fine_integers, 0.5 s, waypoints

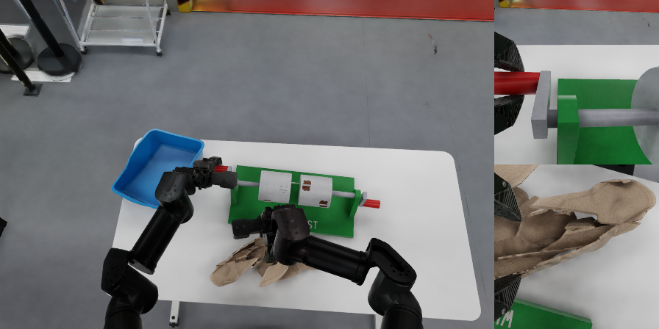R 429 -29 63, -7 16 -98, 99 16 -5, 65. L 702 122 82, 51 -28 -81, -82 11 -56, 27. Camera 79 2 1354, 45 2 -89, -1 -100 -2
42891,-2904,6295,-19339,-22681,-1129,6521,70242,12190,8164,-17708,21580,-8303,2692

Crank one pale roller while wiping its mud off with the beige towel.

42805,-2818,6376,-19280,-22669,-1120,1414,70020,12460,7852,-17809,21620,-8158,0
